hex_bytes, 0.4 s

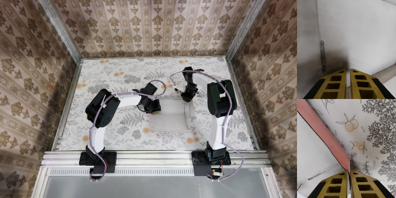R 222 924 530, -1 100 -3, 60 3 80, 1. L 33 932 459, 51 86 2, 86 -51 4, 0. Camera 946, -3 86 50, 100 3 0

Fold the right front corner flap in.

8037D2800806802A86FFF8008008008008037FBFFF
